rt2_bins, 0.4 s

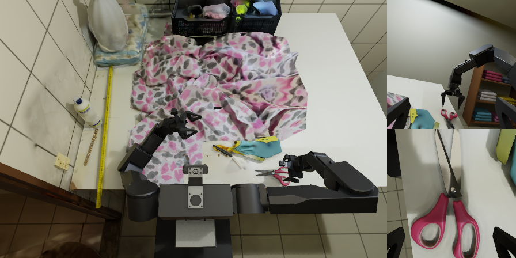R 197 -482 69, 4 34 -94, 100 -9 1, 94. L 366 -14 289, -14 -91 38, -94 24 23, 94. Camera -144 13 1210, 46 -1 -89, -1 -100 0

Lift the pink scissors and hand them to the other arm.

0 128 129 128 128 128 128 15 128 128 127 128 128 128 16
